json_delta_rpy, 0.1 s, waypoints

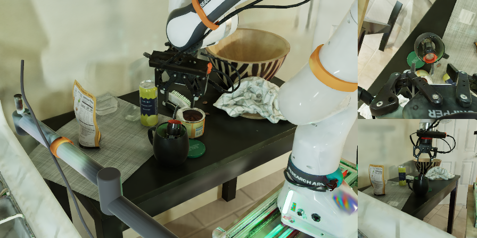R 381 79 196, 6 3 -100, 86 51 7, 71. Camera -423 842 855, 61 -58 -54, -69 -73 0

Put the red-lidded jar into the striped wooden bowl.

{"arm": {"position": {"x": 7.1, "y": 1.9, "z": -4.9}, "rotation": {"roll": 0.9, "pitch": -0.5, "yaw": -4.4}, "grip": 0.79}}
